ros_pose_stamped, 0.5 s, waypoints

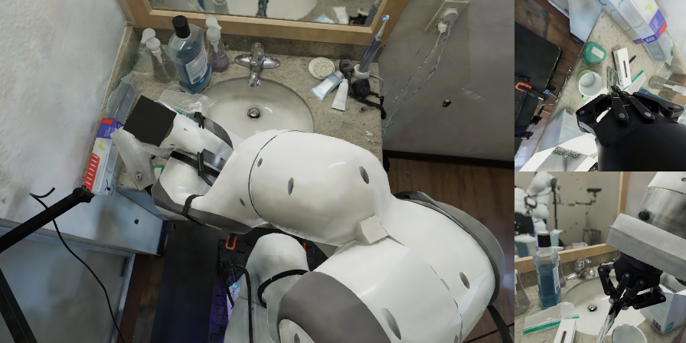R 354 261 157, 27 17 -95, 79 51 32, 6. Camera 43 26 909, 33 1 -94, 8 -100 1
pose: {position: {x: 0.3542, y: 0.2608, z: 0.1571}, orientation: {x: 0.471, y: 0.866, z: 0.144, w: 0.080}}
gripper: {position: 0.0056}

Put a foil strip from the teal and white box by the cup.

pose: {position: {x: 0.3558, y: 0.2557, z: 0.1315}, orientation: {x: 0.485, y: 0.859, z: 0.145, w: 0.082}}
gripper: {position: 0.0000}
